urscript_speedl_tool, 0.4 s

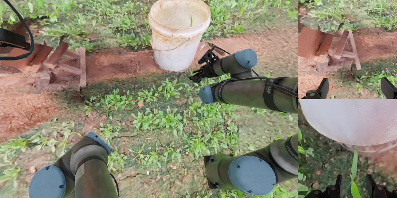R 269 710 448, -39 87 31, 63 0 77, 43. L -377 328 292, -1 88 47, 100 -1 3, 88. Camera 752, 2 92 39, 100 -2 0

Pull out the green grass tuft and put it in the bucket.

speedl(in_tool([0.000, -0.001, 0.004, 0.00, 0.00, 0.00]), a=5) # right
rq_move(139) # right
speedl(in_tool([0.000, 0.000, 0.000, 0.00, 0.00, 0.00]), a=5) # left
rq_move(0) # left
